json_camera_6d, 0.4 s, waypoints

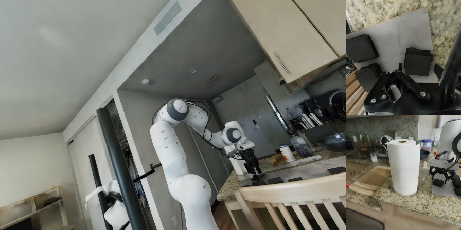R 501 356 828, 38 90 -23, 71 -12 69, 75. Camera 346, -38 -90 22
{"arm": {"position": [0.501, 0.356, 0.828], "rotation": [-0.594, 0.422, 0.685, 0.711, -0.123, 0.692], "gripper": 0.075}}

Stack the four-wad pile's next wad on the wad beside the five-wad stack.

{"arm": {"position": [0.500, 0.356, 0.828], "rotation": [-0.546, 0.403, 0.734, 0.750, -0.156, 0.643], "gripper": 0.071}}
